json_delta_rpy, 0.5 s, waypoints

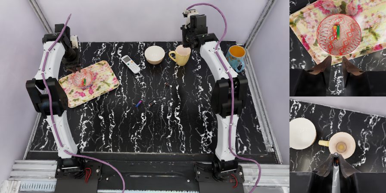R 589 -178 204, 80 19 -58, 21 -98 -2, 9. L 459 361 148, 33 5 -94, 12 -99 -2, 22. Camera -160 -26 952, 50 5 -87, 3 -100 -4

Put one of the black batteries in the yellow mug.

{"right": {"position": {"x": 34.9, "y": -2.8, "z": -13.9}, "rotation": {"roll": -0.1, "pitch": -5.1, "yaw": -1.1}, "grip": 0.00}, "left": {"position": {"x": 0.0, "y": 0.1, "z": 0.0}}}
